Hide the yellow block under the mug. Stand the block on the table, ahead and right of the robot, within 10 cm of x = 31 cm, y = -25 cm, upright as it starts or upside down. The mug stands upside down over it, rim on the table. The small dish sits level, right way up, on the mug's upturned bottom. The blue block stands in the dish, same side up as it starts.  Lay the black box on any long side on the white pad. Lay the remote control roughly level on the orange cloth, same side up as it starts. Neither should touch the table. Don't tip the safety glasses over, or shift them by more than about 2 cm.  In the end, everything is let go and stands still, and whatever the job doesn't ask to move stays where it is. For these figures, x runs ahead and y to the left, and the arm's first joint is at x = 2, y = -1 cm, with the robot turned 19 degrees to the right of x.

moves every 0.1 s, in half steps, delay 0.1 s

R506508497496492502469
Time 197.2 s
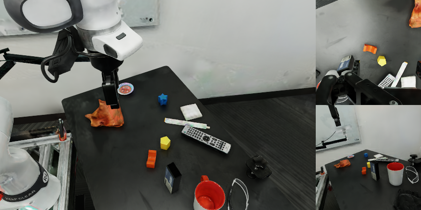C547 R473605355501600503488497599087e359535312

R511516494490484503469
R521530487485470508472
R528538486479462509482
R536542485475456511492
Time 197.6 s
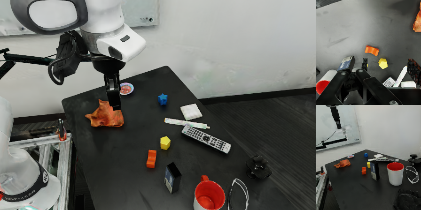C547 R473608353499600499481501598060e362533312

R543544488475452511500
R545542488475450511500
R547542488475450511500
R547542488475450511500
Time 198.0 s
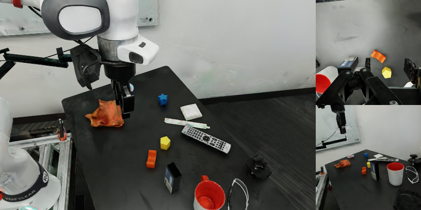C547 R477616350495599486459511590056e371529314

R545540490475450511500
R545540490475450513500
R545540490475450513500
R547540490475450511500
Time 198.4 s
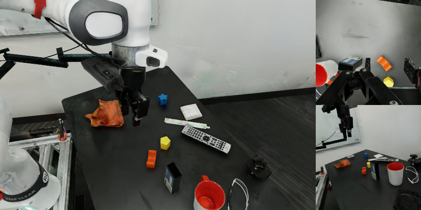C547 R482623347494596471438519576056e381526318

R547542490475450511500
R545542488475452511500
R545542488475452511500
R545542490475450513500
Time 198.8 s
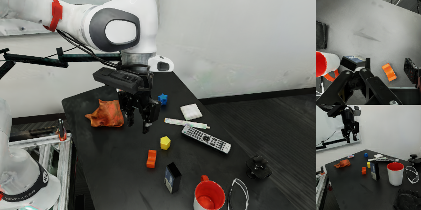C547 R487630344496591458420523556056e391524321

R545542490477450513500
R545542490477450513500
R545540490477452511500
R543542490475452511500
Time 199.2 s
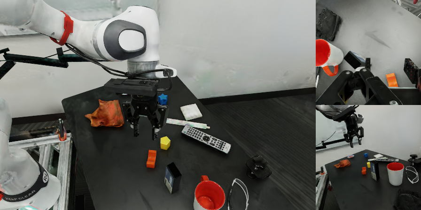C547 R493637342502584446408523532056e399524324

R541542491475450513500
R541544491477450513500
R539546491477450513500
R537546489477452513500
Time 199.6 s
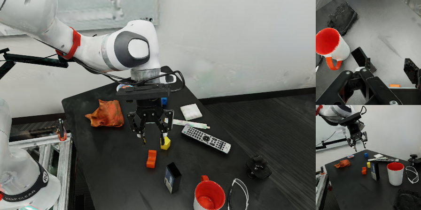C547 R499643339511577437402520506056e407525327

R535546487477452513500
R535546487477450513500
R535546487477450513500
R535546487477452513500
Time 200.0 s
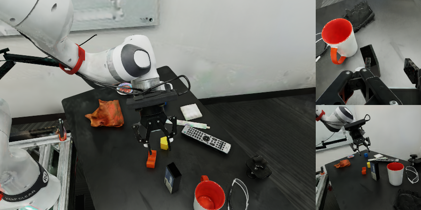C547 R504650337523570432403512481056e414526330

R533546488477454513500
R529538488481460510500
R525532489485466510500
R517520492491478507500
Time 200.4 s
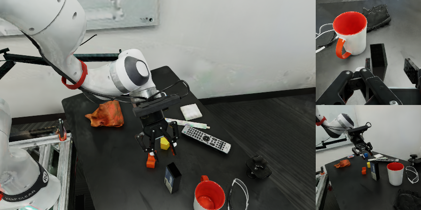C547 R508656336534563430409504459056e421528332

R511508494497488504500
R507502495501494504500
R508496497
R508496497
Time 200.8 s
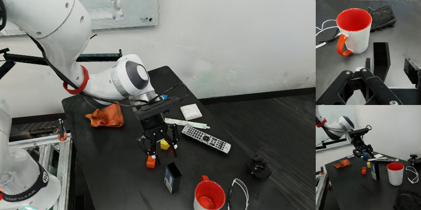C547 R509659335537561430411500454056e423528333

R507496495
R505494495
R504494498
R502492500
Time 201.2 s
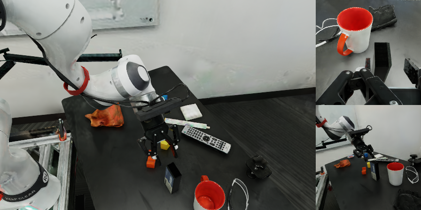C547 R510659335537562431412499453056e423528332

R500492500
R500494500
hold
hold
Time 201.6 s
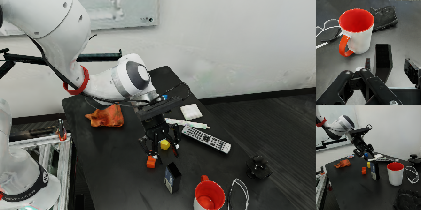C547 R511658335537562431412500452056e422528332

R496502499
R496502499
R496502499
R496502499
hold
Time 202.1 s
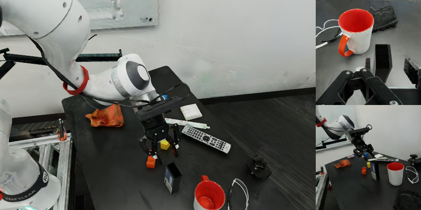C547 R510658335537562431412500452056e422528332

hold
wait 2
R505518493
R510538487
R516558480500502498500
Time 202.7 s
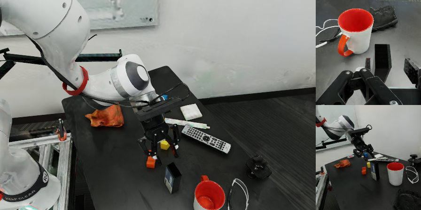C547 R510658334538562431413499452056e423528332

R517576476
R517580478
R518578482
R519558491
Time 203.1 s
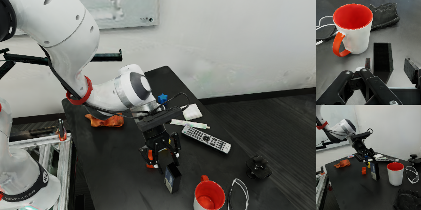C547 R511666330538562431413499451056e428530332

R518538500
R517524506
R515516508
R515512506501504496460
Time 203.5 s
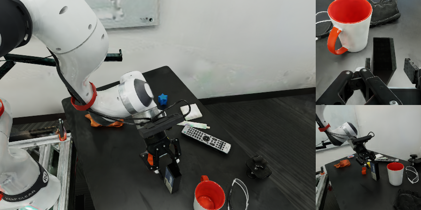C547 R512670329537562431413499451056e432532333

R513512506500504498460
R511512505500504498460
R508512503500502498460
R504506499498502500466
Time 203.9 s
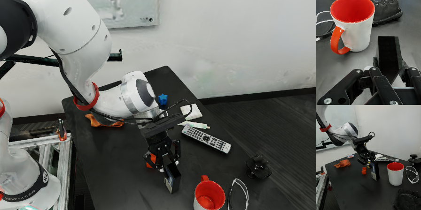C547 R513671329537562431412500452031e433533333

R500504498498502500470
R498504498498502500470
R496504499500502500470
R496488501
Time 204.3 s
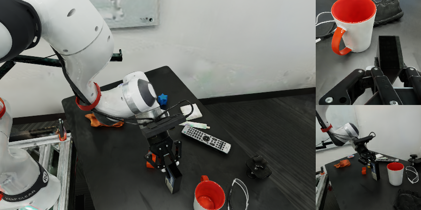C547 R514671329537562431412500453029e434533334

R496470501
R496446501
R494422501
R494410499
R492408497
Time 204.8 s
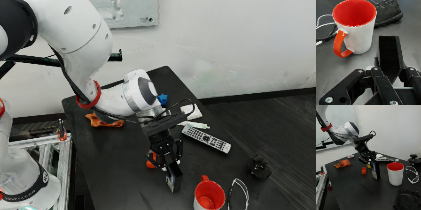C547 R515668330537562431411501454029e433532333

R487426496
R481448494
R477464493497496504490
R477472493497498504490
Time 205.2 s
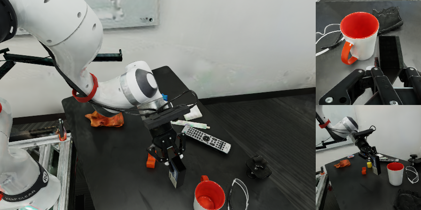C547 R516661330538562431411503454029e428530332

R477474493497498504490
R481474494
R483474496
R490478497
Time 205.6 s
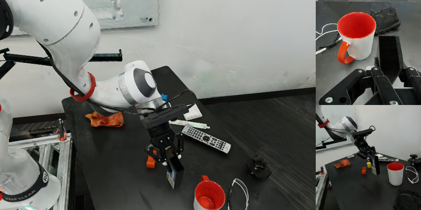C547 R514660330537562430411501454029e426529332

R494484497
R498492498
hold
R502506502
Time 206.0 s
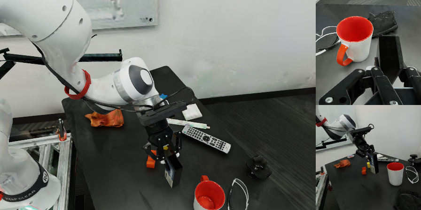C547 R513657329537561430412500453029e423528331

R504508501
R504508501
R504506501
R504506501
R504506503
R504506503
R504506503
R504504503
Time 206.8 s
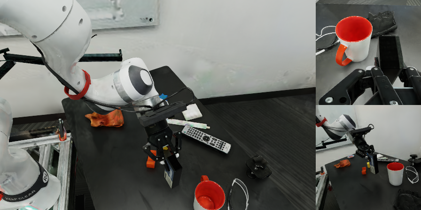C547 R513658329537561430412500453029e423528331

R506502503
R504500503
hold
hold
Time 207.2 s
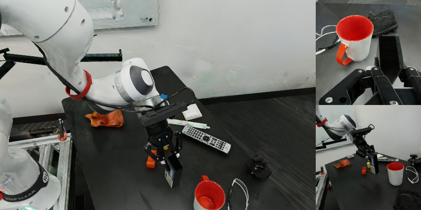C547 R513658329537562430412500453029e423528331

hold
hold
R506496515509500505490
R512492533515498510490
R524486559529496518490
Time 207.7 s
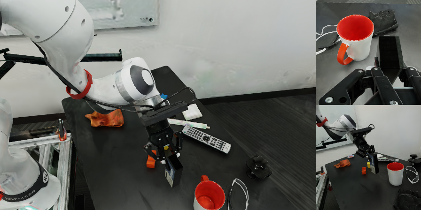C547 R514658330536563431411500454029e423528331

R532480579537494523490
R538476590542494525490
R538476594544492527490
R538482594546492526490
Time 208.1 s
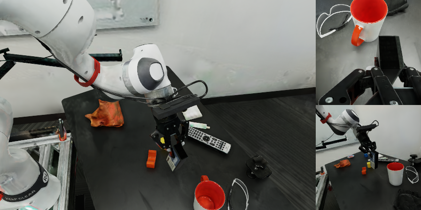C547 R518657342528578444411498454029e423528330

R538490594546490526490
R538502594544490527490
R541514596544490529490
R543526597544490529490
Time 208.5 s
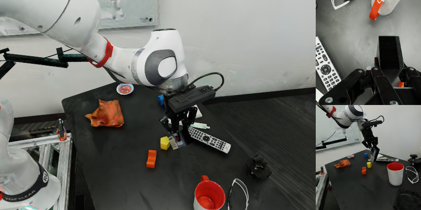C547 R522655357517592465413498451029e425529330

R545532597546490528490
R547538597546492528490
R549542599546492526490
R549544599546492526490
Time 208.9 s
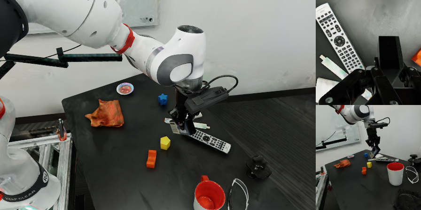C547 R527658371503599489414497449029e434533331

R549544601546490526490
R547542599546490528490
R545542599544490529490
R545540599544490531490
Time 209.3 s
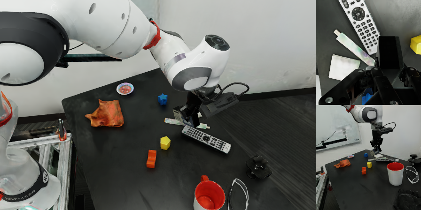C547 R533664385490599512416498447029e447540330

R543540601546490530490
R543540601548492530490
R545540601548492528490
R542548591544492527490
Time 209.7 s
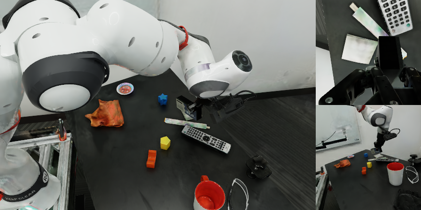C547 R538669399476591533417498444029e460552329

R539556584539492523490
R528568559528492517490
R517576538519494510490
R509566523511494505490
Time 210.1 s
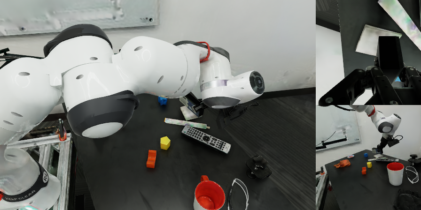C547 R543677409466581548418499443029e471567328

R502552514506494503490
R501528510504494499490
R499512508
R497504506
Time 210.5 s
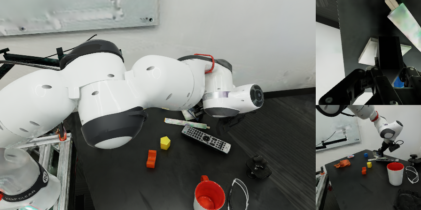C547 R544685411464578551418499443029e474575328

R495502505
R494504503
R492506503
R494506501
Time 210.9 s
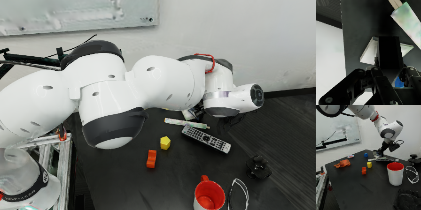C547 R544684412464578551418500442029e474575328

R494506501
R496506499
R497504494
R499502494
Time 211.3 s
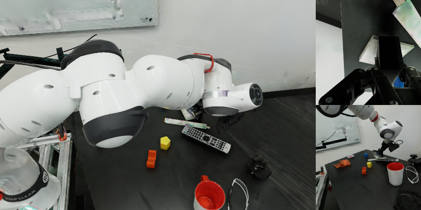C547 R543685412464578550419501441029e474575329

R501500496
hold
hold
hold
